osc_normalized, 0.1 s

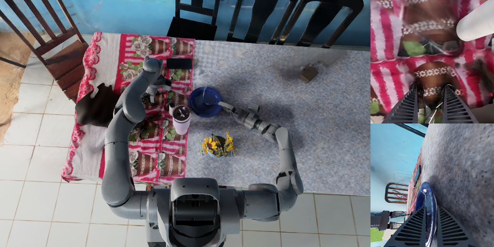R 573 -199 28, 62 70 -35, -9 -38 -92, 22. L 633 197 21, 2 10 -99, -98 19 0, 56. Camera -34 36 1328, 35 -2 -94, -1 -100 1

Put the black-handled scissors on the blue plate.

[0.000, 0.000, 0.000, 0.000, 0.000, 0.000, 0.65, -0.002, 0.000, -0.004, 0.000, 0.000, 0.000, 0.08]
